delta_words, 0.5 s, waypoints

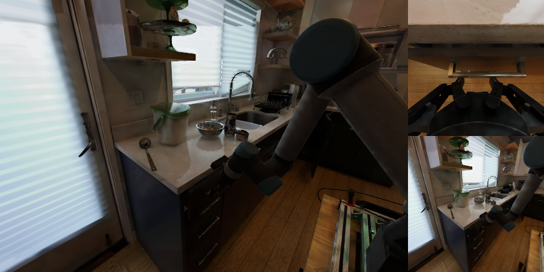R 73 520 609, -32 91 29, 67 0 74, 64. Camera 432, 1 37 93, 100 -2 0

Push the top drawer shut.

R left 24 up 1 away 23 tipaway 2 tipleft 2 close 1
